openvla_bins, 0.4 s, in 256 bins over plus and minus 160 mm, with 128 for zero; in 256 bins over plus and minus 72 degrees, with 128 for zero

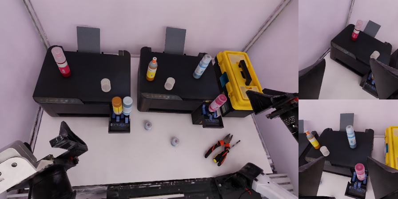R 348 -24 547, -31 -84 44, 89 -9 45, 81. L -222 78 369, -52 -78 36, 85 -50 15, 81. Camera 821, 15 -49 -86

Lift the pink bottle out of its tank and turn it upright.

115 134 179 132 137 140 176 155 127 176 97 122 155 179
